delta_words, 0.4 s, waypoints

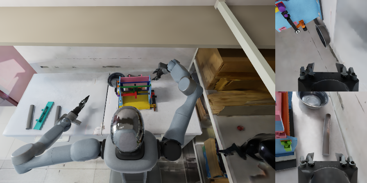R 137 1058 891, -47 82 32, 16 -28 95, 64. L -444 1070 663, 41 10 91, -43 90 10, 65. Camera 1177, -1 83 56, 100 1 0

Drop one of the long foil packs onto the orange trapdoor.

R left 99 down 60 away 51 tipaway 4 tipleft 13 open 1 L left 128 down 6 near 36 tipnear 2 ccw 2 tipleft 15 open 1
